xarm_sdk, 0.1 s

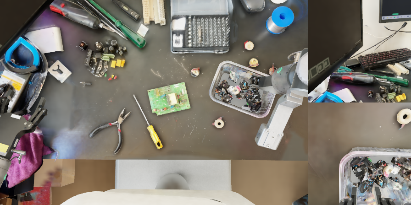R 309 -221 54, 13 8 -99, 30 95 12, 28. L 261 332 155, 93 -24 -27, -25 -97 -1, 70. Camera 152 -4 855, 15 6 -99, 1 -100 -6
right.set_servo_cartesian([309.3, -220.9, 54.2, 173.3, 5.9, 161.9])
right.set_gripper_position(343)
left.set_servo_cartesian([261.3, 331.6, 154.9, -176.9, -74.5, -17.6])
left.set_gripper_position(850)

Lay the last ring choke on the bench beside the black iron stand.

right.set_servo_cartesian([310.6, -217.4, 74.7, 173.4, 4.8, 157.6])
right.set_gripper_position(333)
